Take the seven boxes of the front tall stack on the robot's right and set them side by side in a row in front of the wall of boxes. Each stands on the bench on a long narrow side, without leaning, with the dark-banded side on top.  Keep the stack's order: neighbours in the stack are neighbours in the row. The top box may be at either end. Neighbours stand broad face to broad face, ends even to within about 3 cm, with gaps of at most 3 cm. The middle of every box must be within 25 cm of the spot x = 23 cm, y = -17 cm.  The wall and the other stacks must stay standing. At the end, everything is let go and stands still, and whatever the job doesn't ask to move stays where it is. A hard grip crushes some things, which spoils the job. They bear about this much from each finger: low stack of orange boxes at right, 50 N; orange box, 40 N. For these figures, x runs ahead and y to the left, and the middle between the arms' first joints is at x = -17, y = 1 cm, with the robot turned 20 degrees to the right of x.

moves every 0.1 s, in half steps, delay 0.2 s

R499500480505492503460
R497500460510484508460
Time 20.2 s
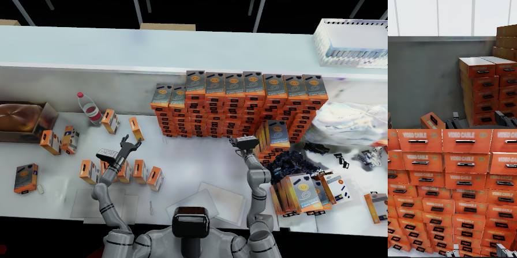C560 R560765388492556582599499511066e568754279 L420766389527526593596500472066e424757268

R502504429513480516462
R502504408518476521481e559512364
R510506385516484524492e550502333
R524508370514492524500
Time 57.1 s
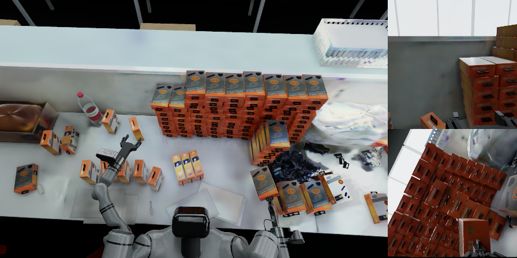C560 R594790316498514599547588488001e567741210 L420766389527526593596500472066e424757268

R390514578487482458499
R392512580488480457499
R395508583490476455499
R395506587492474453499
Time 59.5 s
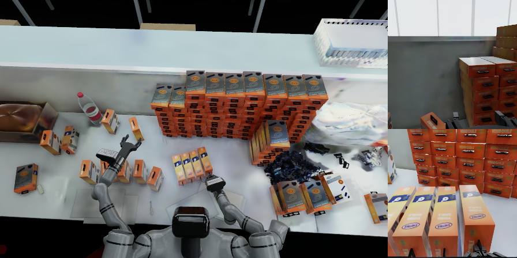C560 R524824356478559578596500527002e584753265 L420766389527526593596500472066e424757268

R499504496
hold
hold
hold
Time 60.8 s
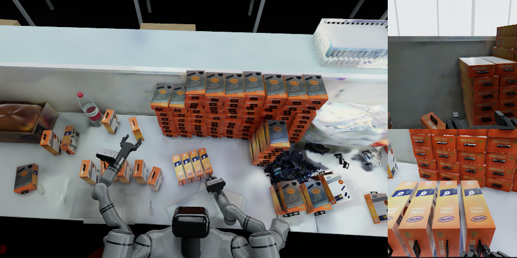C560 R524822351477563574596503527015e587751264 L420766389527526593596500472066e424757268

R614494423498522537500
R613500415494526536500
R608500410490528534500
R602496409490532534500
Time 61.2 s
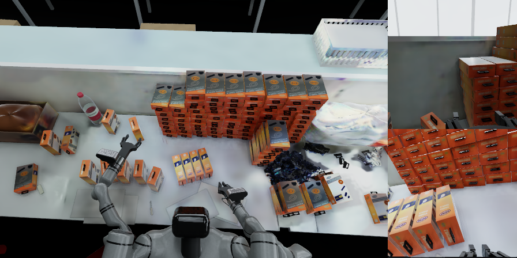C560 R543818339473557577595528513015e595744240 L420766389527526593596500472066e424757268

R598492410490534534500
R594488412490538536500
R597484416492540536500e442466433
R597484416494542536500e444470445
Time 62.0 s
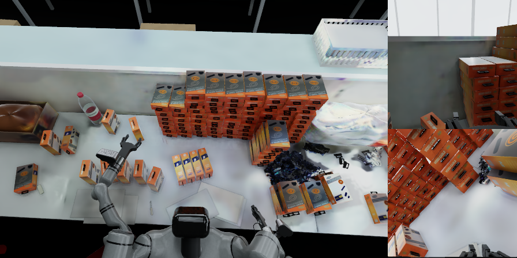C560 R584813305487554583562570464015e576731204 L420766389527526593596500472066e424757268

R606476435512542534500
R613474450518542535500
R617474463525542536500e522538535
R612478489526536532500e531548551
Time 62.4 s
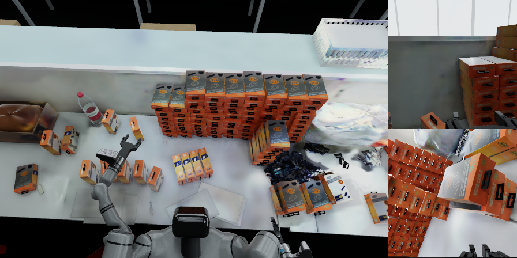C560 R606809290502547588528584454015e574730203 L420766389527526593596500472066e424757268

R598482513527532526500
R570486528521522517500
R548492528514514510500
R522494519507504505500
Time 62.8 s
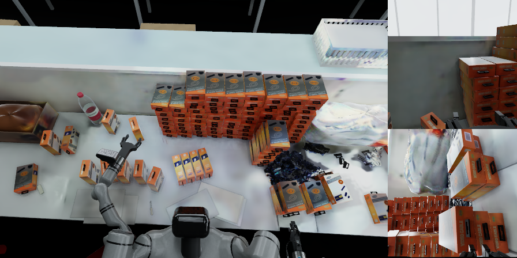C560 R628806286517535592498594465015e580737211 L420766389527526593596500472066e424757268

R510494508
R503496504
R503496504
R502496502
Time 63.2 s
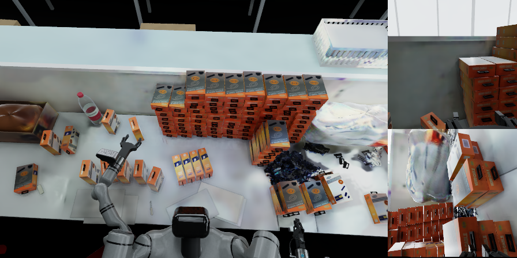C560 R632806289519531593493595469015e583740216 L420766389527526593596500472066e424757268

R502496502
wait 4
R505506515496496501500
R507510531494494501500
R508514543494494499500
R506518546496496499500
R502516536
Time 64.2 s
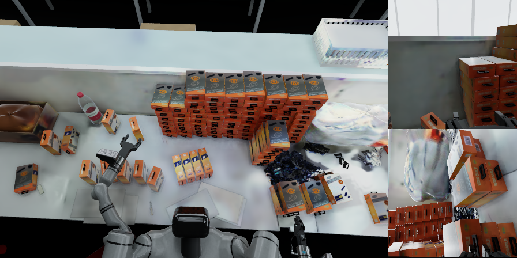C560 R634806293517533593494594467015e585740217 L420766389527526593596500472066e424757268

R501512526
R500510514498500500494
R498506511500498502494
R495504507500498502491
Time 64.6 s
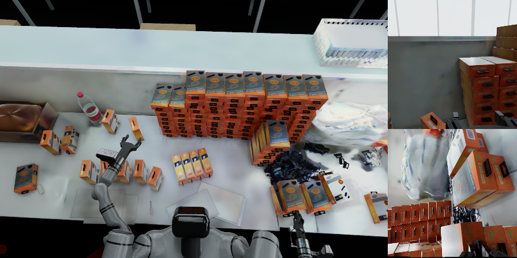C560 R635808300516534593495594466015e587741220 L420766389527526593596500472066e424757268

R495502507500500500493
R497470505508500499495
R498442498518500497495
R499430496522500496500
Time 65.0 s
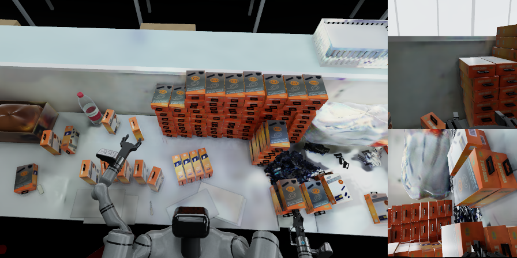C560 R635807302515533593495594467005e587741221 L420766389527526593596500472066e424757268

R499436496520502499500
R499464496512502500500
R498484498
R498498500
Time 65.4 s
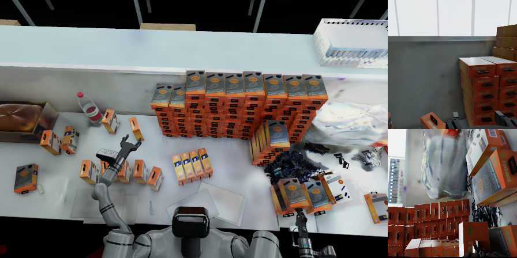C560 R635796301516521597497598480002e586740219 L420766389527526593596500472066e424757268

R500498500
hold
hold
hold
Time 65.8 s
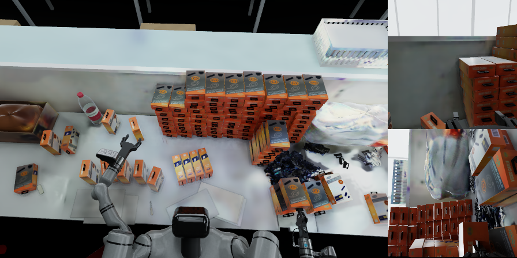C560 R635795301516520597497598480002e585740218 L420766389527526593596500472066e424757268

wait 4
R477502506500496490499
R453506512502494479499
R418514518505488469499
R399516524507486460499
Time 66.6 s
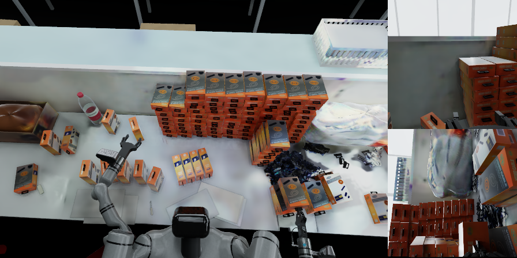C560 R632794302516518597503598482002e583741218 L420766389527526593596500472066e424757268

R379516537507482456499
R374518544506480452499
R375518552505476448499
R374518559503472449499
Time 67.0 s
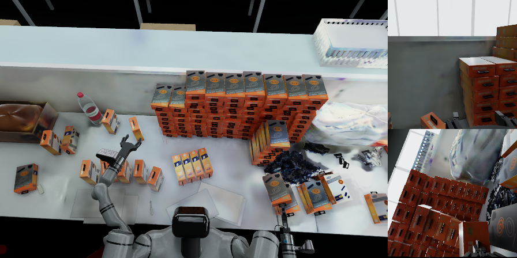C560 R612797308509510599536592488001e574747219 L420766389527526593596500472066e424757268

R378514568505468448499
R385516573505468448499
R390514582507466448499
R393512586509466450499
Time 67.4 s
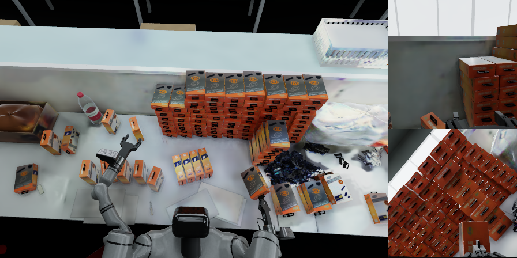C560 R588800321492506599571571501001e568751224 L420766389527526593596500472066e424757268

R398508593509470450499
R399504597512474451499
R403502598511480456499
R404504600509486458499
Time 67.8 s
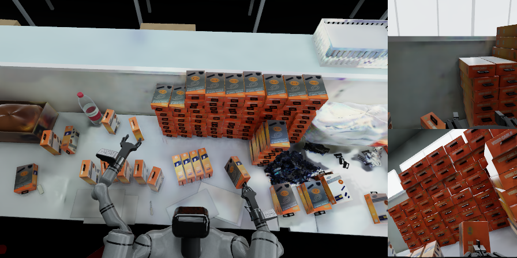C560 R568802338473507596590539522001e568755233 L420766389527526593596500472066e424757268

R405504598506494462499
R405506594502500467499
R413518570502504477499
R425530550500508488499
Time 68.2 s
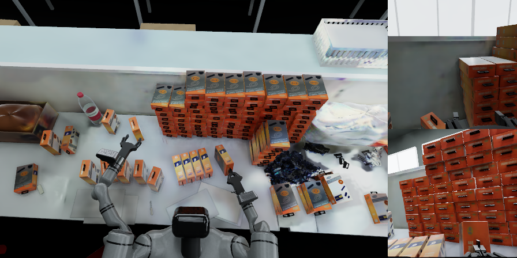C560 R549803358469511594595509530001e563759242 L420766389527526593596500472066e424757268

R456548518495508497499
R473548499
R497552480485500496499
R501548471475498494499
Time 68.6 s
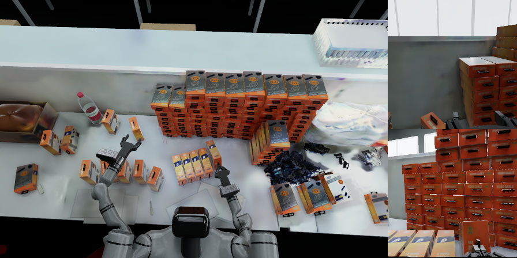C560 R537810366474514596596499526002e562760248 L420766389527526593596500472066e424757268

R512568463468500489499
R514576465465500488499
R510560476472500491499
R509548480480500491499
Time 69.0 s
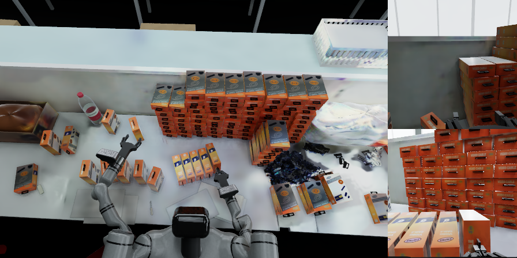C560 R536818362474528592596501527002e564759246 L420766389527526593596500472066e424757268

R508532486487500494499
R507518491493498497499e512498500
R505512493
R503510493
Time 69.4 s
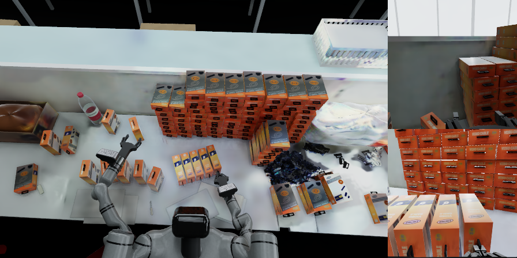C560 R537825360475539589596500527002e566759245 L420766389527526593596500472066e424757268

R501508494
R501508494
R501508496
R502506498
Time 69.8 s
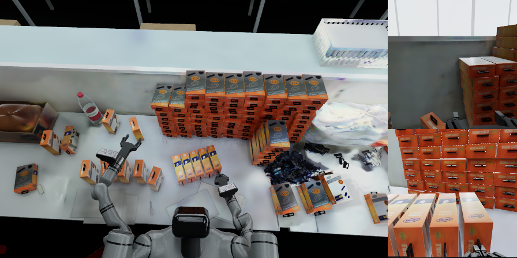C560 R537825359475539588596500527002e567759245 L420766389527526593596500472066e424757268

R502504498
hold
hold
hold
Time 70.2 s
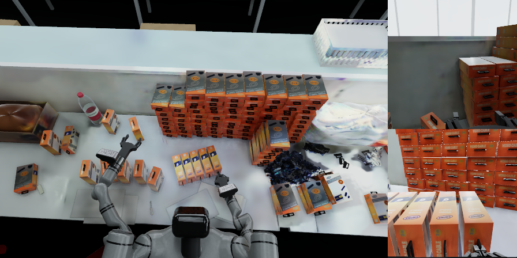C560 R538826359475540588596500527002e567759245 L420766389527526593596500472066e424757268

R500500500500502500515
R500500500500502500515
R503486491496500499512
R505472483491500497500
R536474453495506507500
R566484425500514520500
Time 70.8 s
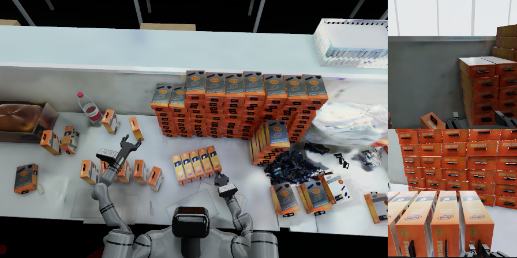C560 R537824358475542587596500527015e568758242 L420766389527526593596500472066e424757268

R592500409503522530500
R595502406507524537500
R599508402505528540500
R597504406503528540500
